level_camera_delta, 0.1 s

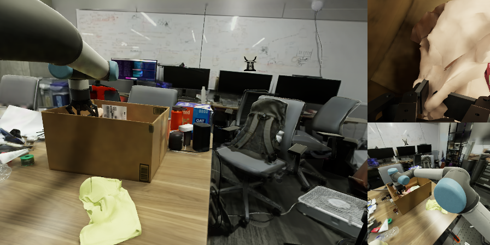R -449 250 821, 1 100 9, 92 -4 39, 6. Camera 456, 2 26 97, 100 -7 0

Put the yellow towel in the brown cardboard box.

R500500500500500500494
